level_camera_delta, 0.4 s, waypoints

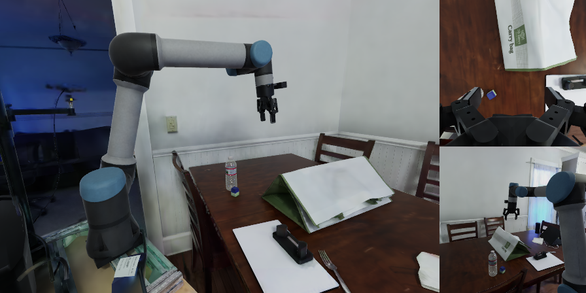R 214 79 833, 12 99 5, 24 2 -97, 85. Camera 485, -1 22 98, 100 5 0

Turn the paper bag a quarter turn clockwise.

R697600509500489493500
